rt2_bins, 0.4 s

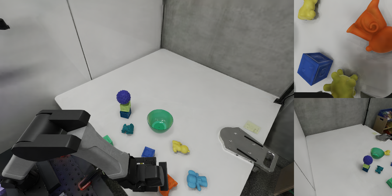R 328 -226 48, 52 10 -85, -60 -66 -44, 73. Camera 168 -418 741, 52 50 -69, 70 -71 1

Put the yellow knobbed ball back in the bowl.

0 128 130 122 130 128 127 0
